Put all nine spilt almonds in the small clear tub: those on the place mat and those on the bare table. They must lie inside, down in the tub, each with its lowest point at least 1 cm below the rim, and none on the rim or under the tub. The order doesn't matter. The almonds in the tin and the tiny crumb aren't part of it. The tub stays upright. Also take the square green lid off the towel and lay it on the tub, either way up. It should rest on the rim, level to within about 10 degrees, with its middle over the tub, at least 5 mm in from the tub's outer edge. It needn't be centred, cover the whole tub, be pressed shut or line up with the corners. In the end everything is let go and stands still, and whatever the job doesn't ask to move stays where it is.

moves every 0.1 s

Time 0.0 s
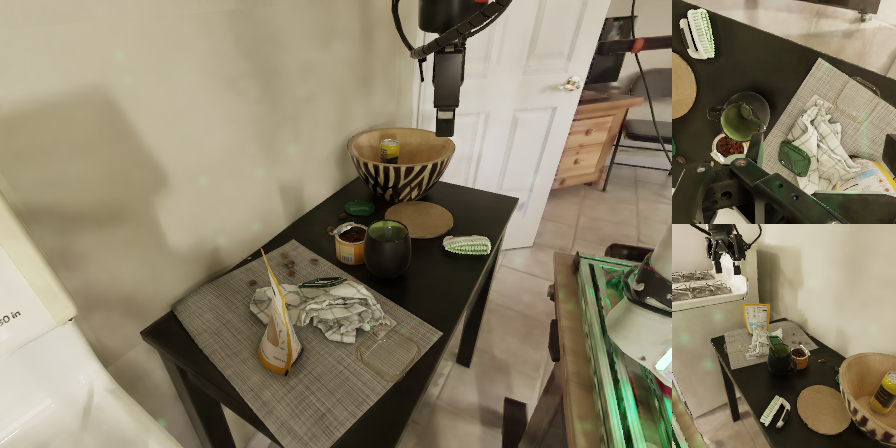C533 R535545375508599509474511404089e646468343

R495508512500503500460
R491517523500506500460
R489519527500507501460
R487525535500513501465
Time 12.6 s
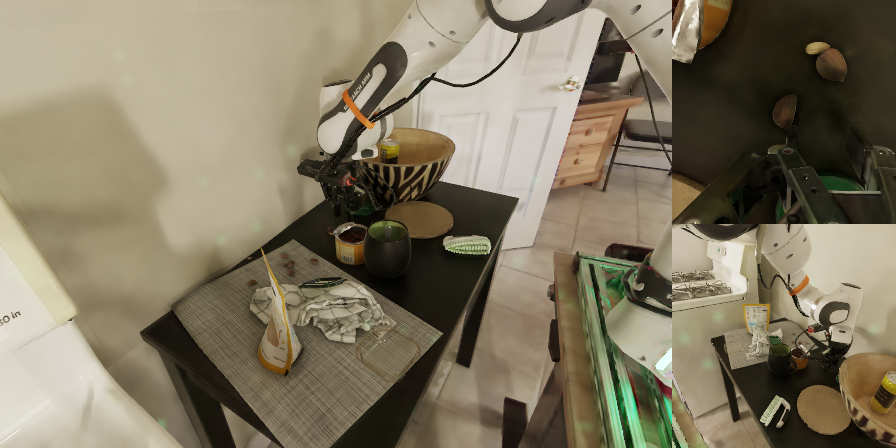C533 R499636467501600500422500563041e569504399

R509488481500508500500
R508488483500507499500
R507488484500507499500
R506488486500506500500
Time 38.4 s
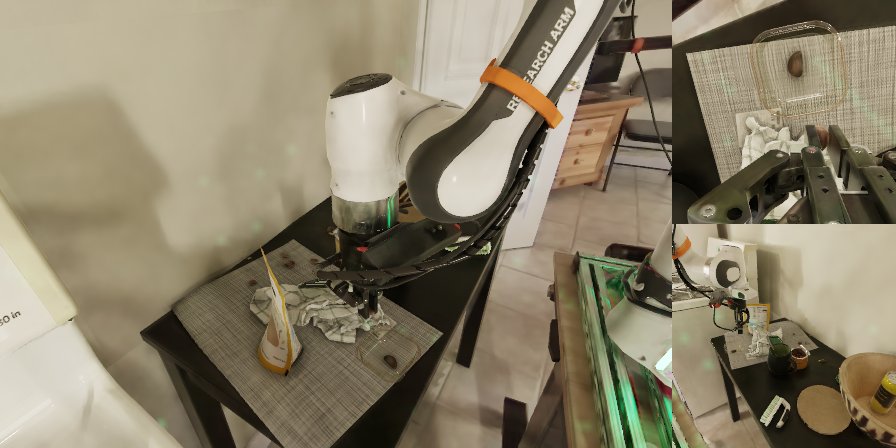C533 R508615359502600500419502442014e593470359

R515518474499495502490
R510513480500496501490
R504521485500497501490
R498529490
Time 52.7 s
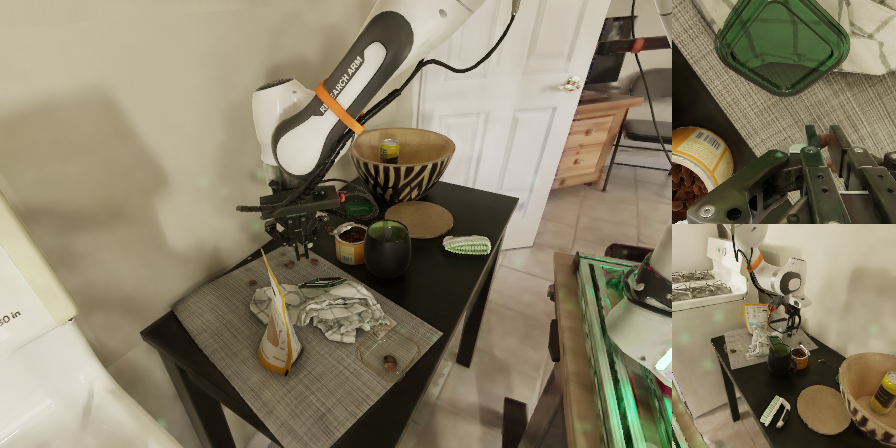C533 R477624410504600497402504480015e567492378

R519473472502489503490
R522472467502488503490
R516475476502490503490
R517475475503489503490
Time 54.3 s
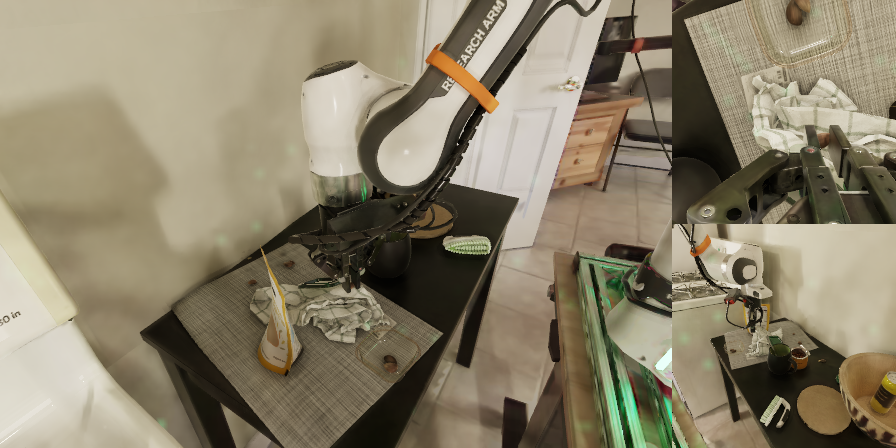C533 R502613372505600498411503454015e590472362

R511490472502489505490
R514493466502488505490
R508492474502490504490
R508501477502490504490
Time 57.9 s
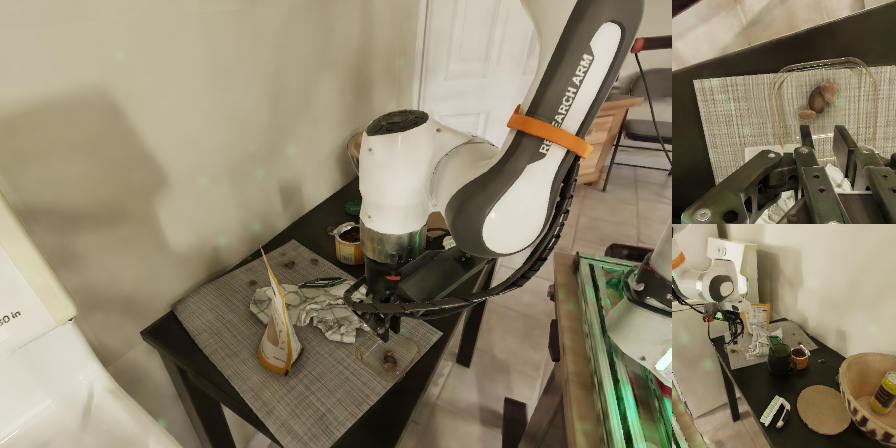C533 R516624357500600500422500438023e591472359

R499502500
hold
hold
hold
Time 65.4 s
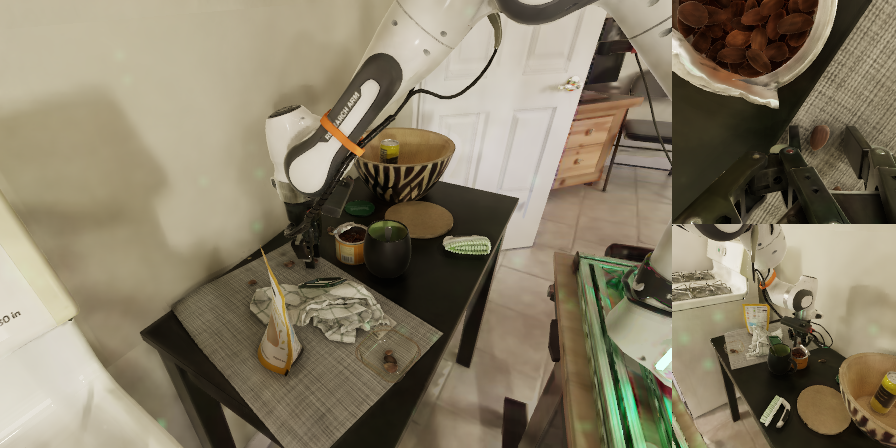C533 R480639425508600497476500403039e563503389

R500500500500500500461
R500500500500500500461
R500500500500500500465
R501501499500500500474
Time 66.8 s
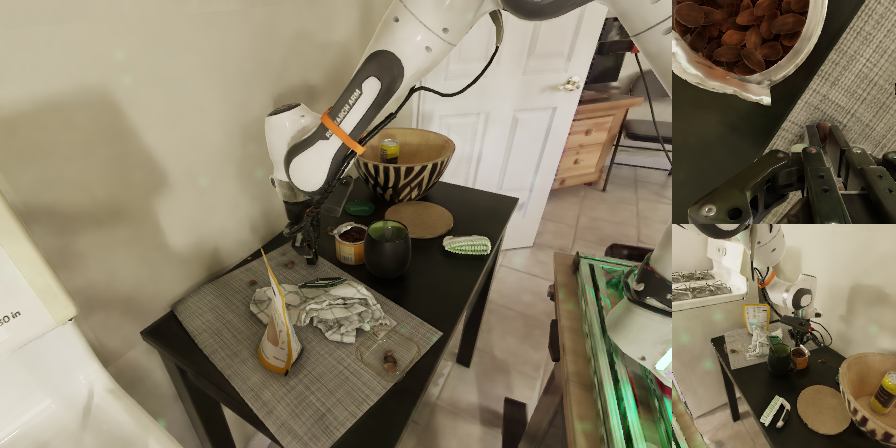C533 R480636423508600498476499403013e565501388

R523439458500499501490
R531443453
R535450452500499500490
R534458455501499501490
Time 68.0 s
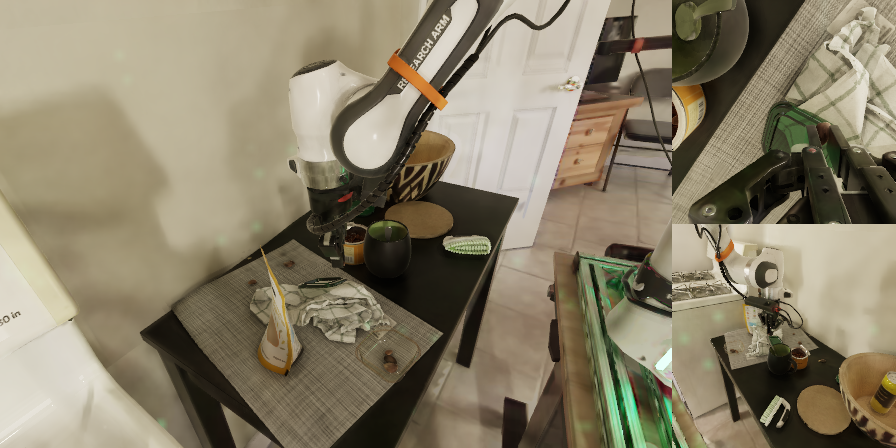C533 R496615393506600499481500402013e583477372

R518480470
R518481468500500503490
R519484466500500503490
R521486460500500503490
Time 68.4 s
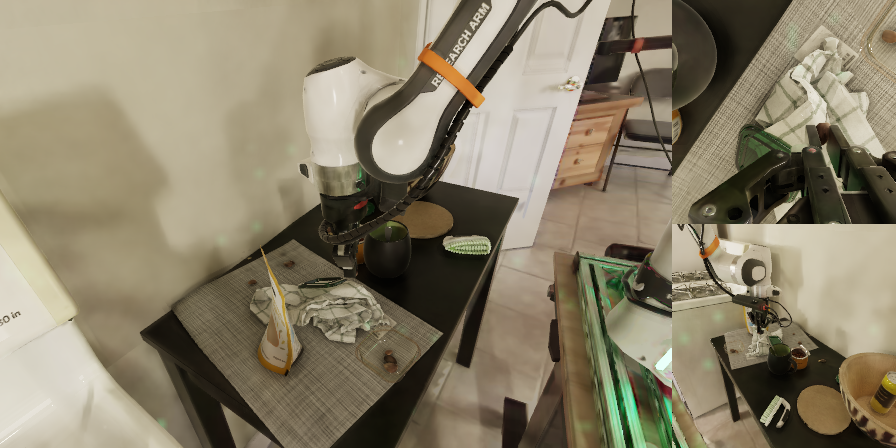C533 R502613381505600499482500402013e589473367

R516487469
R516490468500501503490
R516493467500501503490
R518497461499501503490
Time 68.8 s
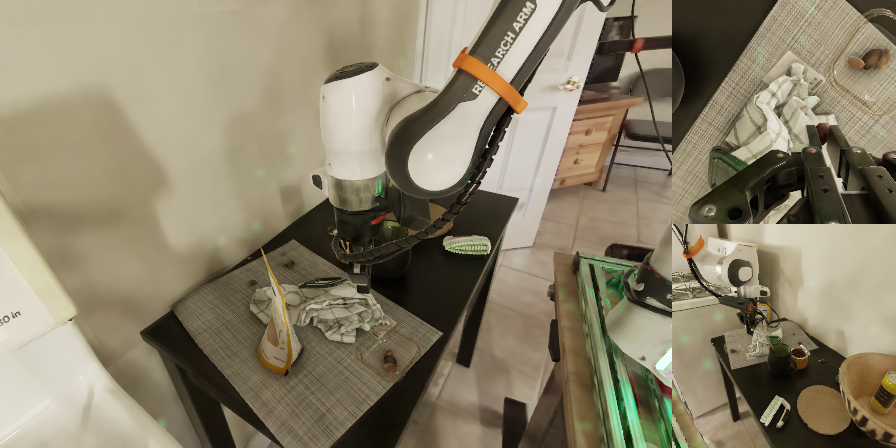C533 R508614371504600500483501401013e593471363

R513495470499501503490
R511501471499500503490
R509507472500500503490
R509515468500500503490
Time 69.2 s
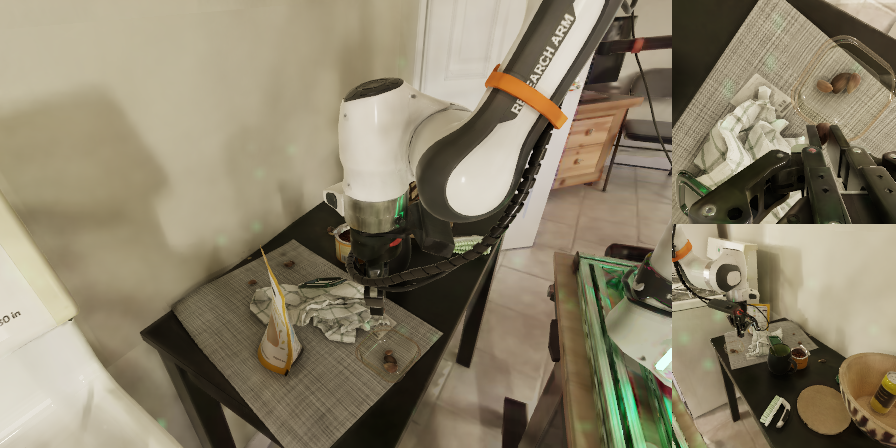C533 R512617362503600499484500401013e594470361

R506510475
R502519481
R498528487
R496537489
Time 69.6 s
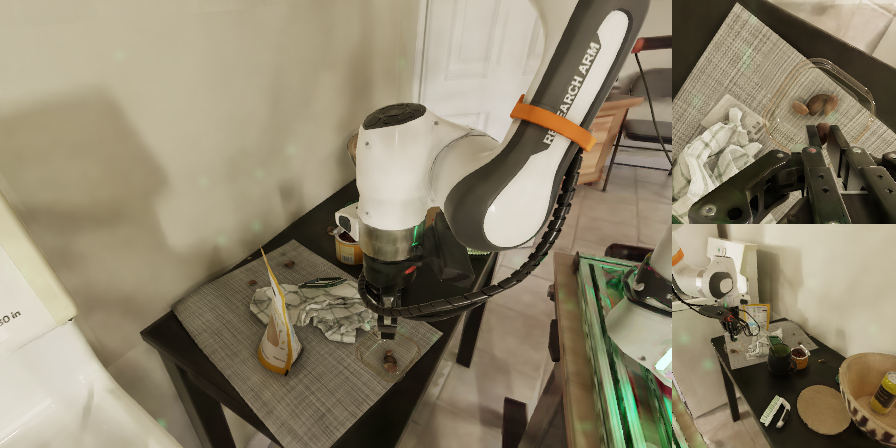C533 R516623355501600500485500401013e591471360

R494536493
R492532497
R490522501
R487513503
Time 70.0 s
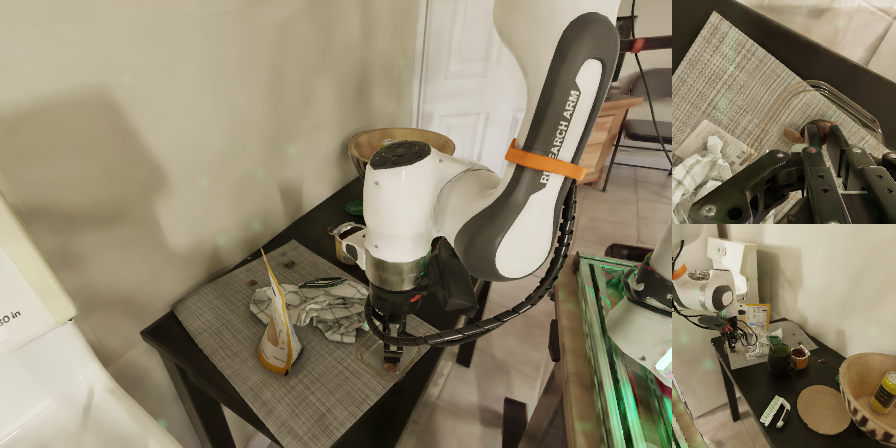C533 R518633353502600499484499401013e583475362

R485505503501500501514
R485500503501500501508
R494479503501500501508
R503460504501501501506
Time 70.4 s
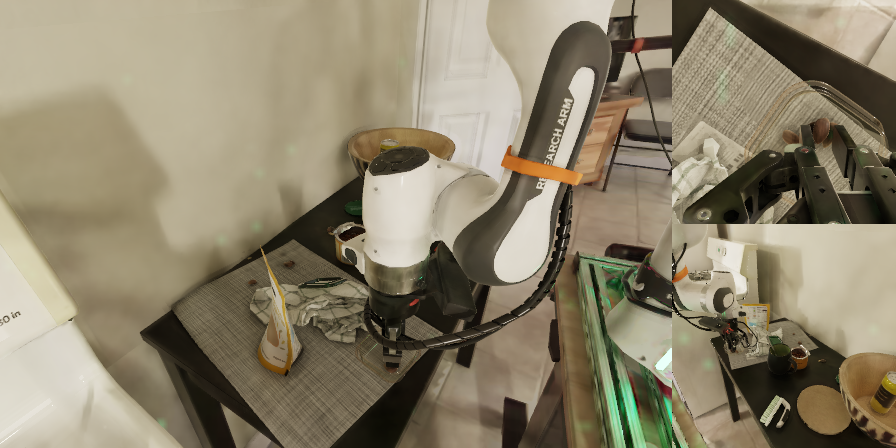C533 R517634353501600498484499401021e583476362

R504461504
R506466506
R505475508
R504484507
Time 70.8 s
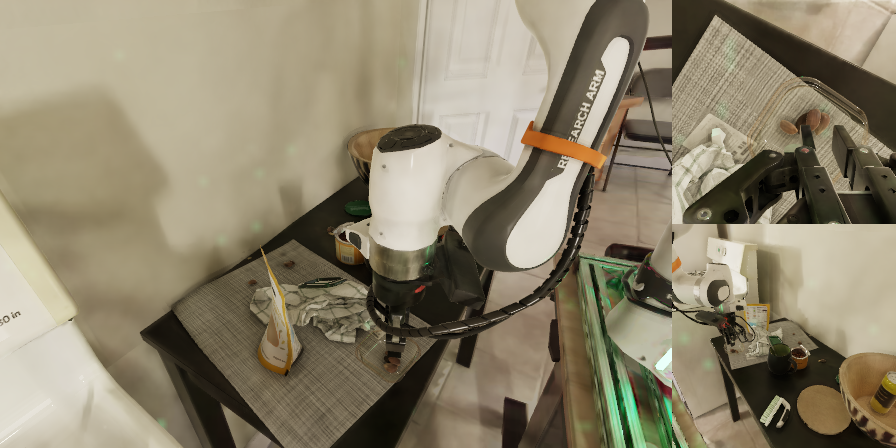C533 R518627352500600499483499401021e589472360

R501489506
R499491505
R498494503
R498496501
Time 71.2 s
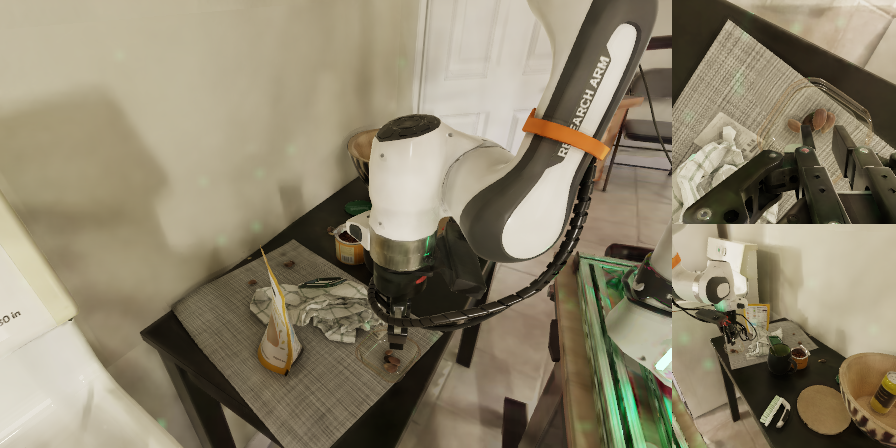C533 R519625354501600500483500401021e592471360

R498499499
R498500499
R498501499
R498501500
R498501500
R498501500
R498501500
R498501500
hold
hold
hold
R500502500
R500502500
R500502500
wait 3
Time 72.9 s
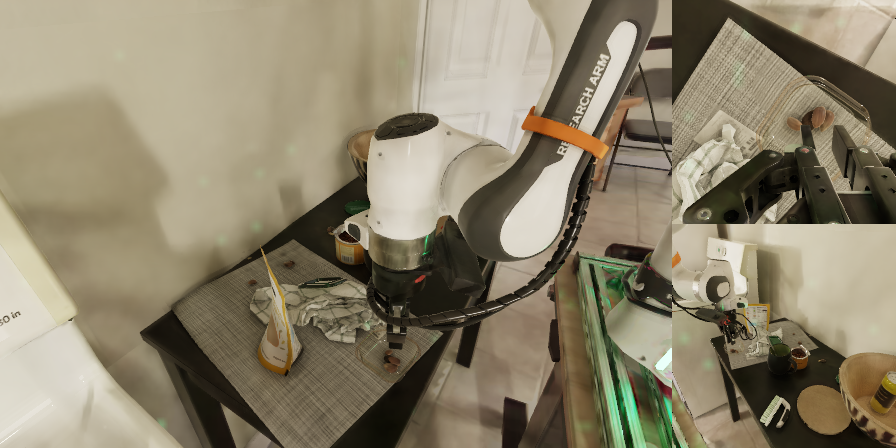C533 R518625354501600499484500401021e592471360

hold
hold
hold
R491482511500499501517
R482463522500499502517
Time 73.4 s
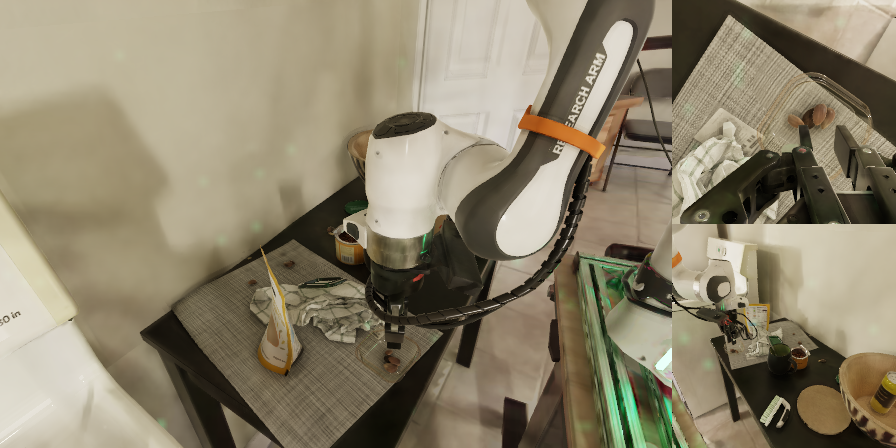C533 R517624355501600499484499401029e592471360

R475458531501498502513
R472458535501498502505
R474464535501498502500
R483476524
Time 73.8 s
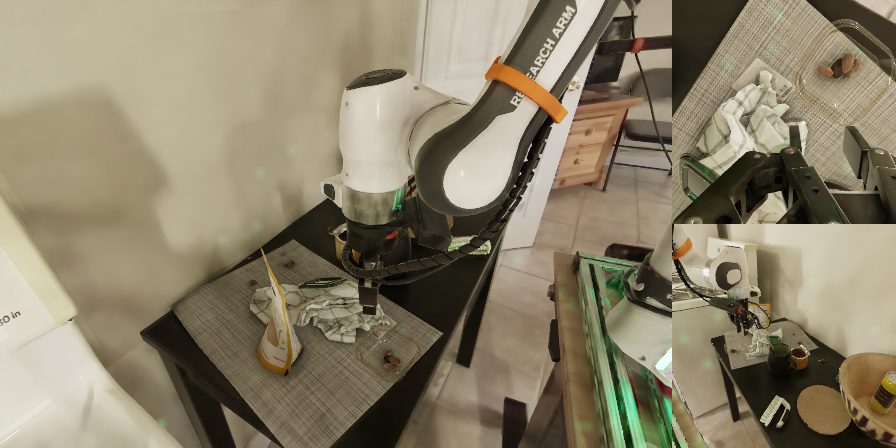C533 R508613365499600499484499401038e596470361

R481485525
R478490526501498500500
R473493530
R477497525
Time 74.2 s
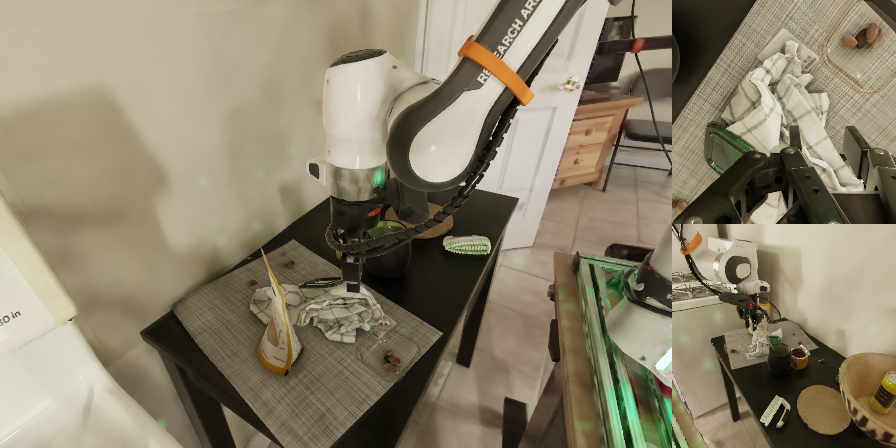C533 R502609373497600499485499401038e595470363

R474501527501497500500
R471504529501497500500
R467504534501497500500
R474504528501497500500
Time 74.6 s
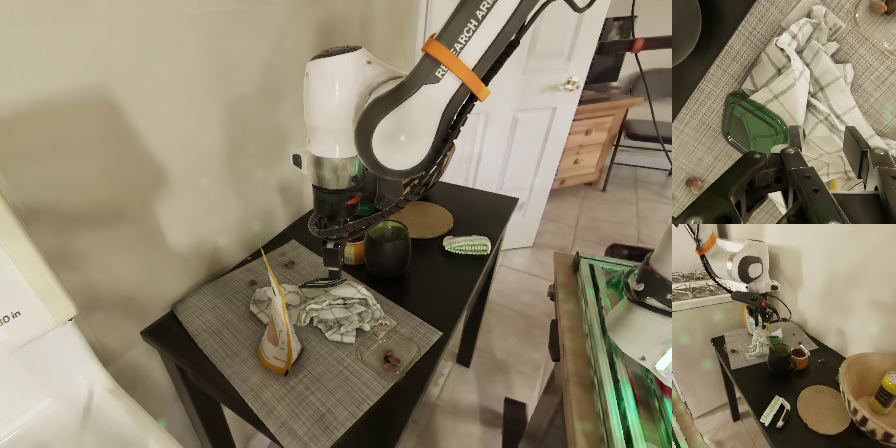C533 R494609381496600499486498401038e590473366

R472506529502497500500
R470508529502497500500
R466509532502497500500
R472508526502497500500
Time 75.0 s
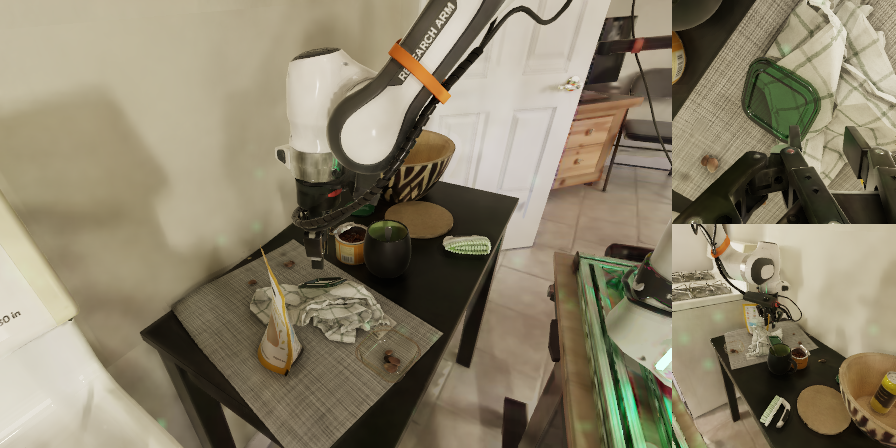C533 R486610390495600499487498401038e584477371

R470511527502497500500
R468512527502497500500
R463513529502497500500
R470511524502497500500
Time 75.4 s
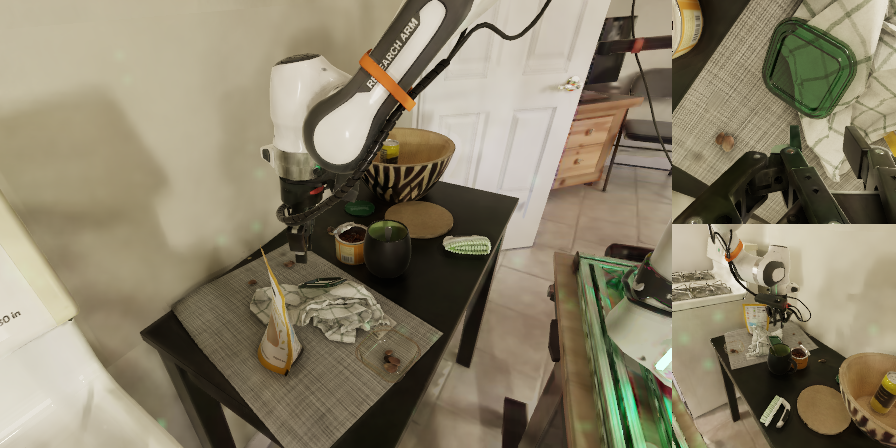C533 R478613397494600499488498401038e578482375

R466513521502497500500
R463515519502497500500
R457517519502497500500
R465514515502497500500
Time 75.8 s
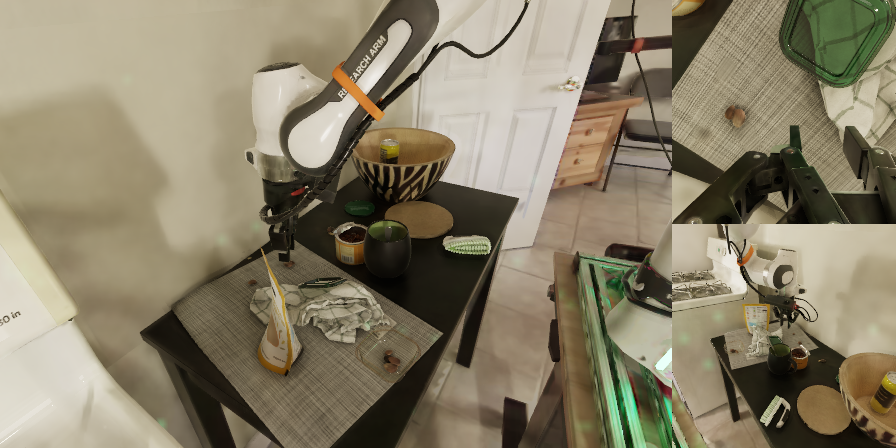C533 R468616403493600499489498401038e571489379

R463518513502497500500
R460520510502497500500
R458521509502497500500
R462519506503497500500
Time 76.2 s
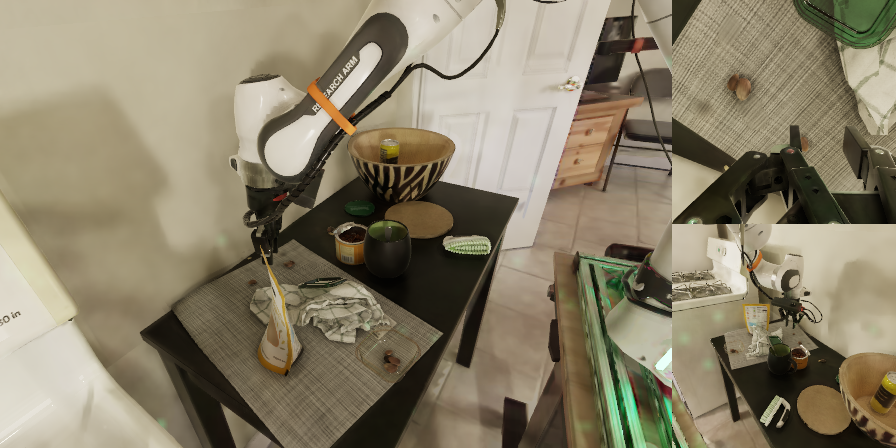C533 R459621406491600498490497401038e565497382

R469522504503497499500
R476522503503497499500
R482521502503498499500
R485519502503498499500
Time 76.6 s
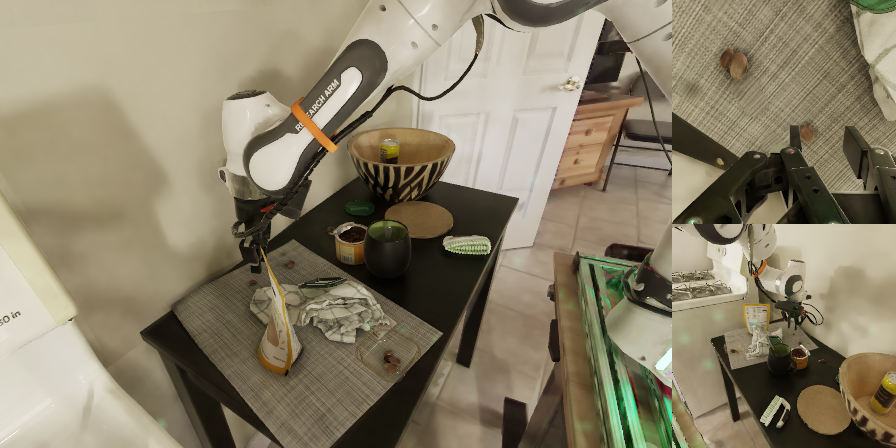C533 R453627407491600497490496401038e560505384

R488516502504498499500
R489513501504498499500
R491510501504498499500
R491509501504498499500
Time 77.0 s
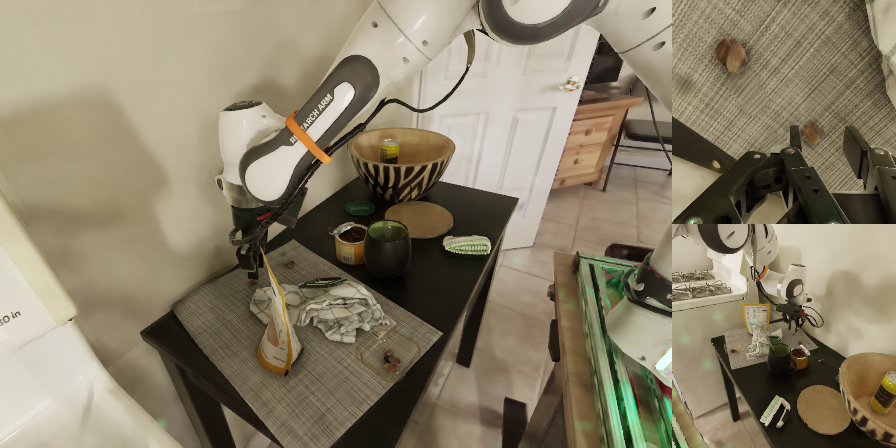C533 R450631407491600497490496401038e557509384

R492509501504498499500
R493509501503498499500
R494507500503498499500
R496504500503498499500
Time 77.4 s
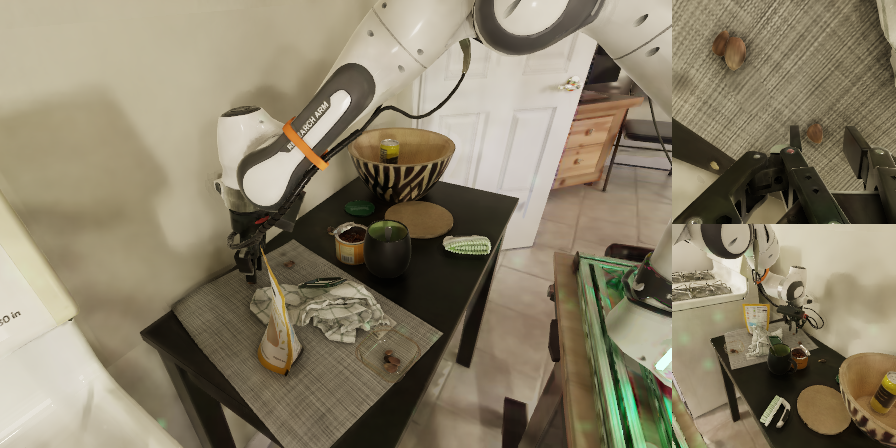C533 R449633408491600497490496401038e556511384

R497502499504498499500
R498500499504498499500
R498500499504498499500
R498500499503498499500
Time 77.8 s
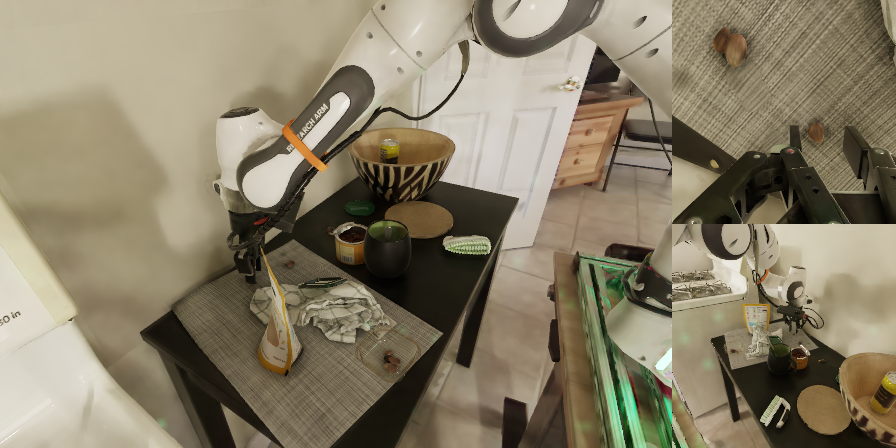C533 R449634408491600498491498400038e556512384

R499500499503499499500
hold
hold
hold
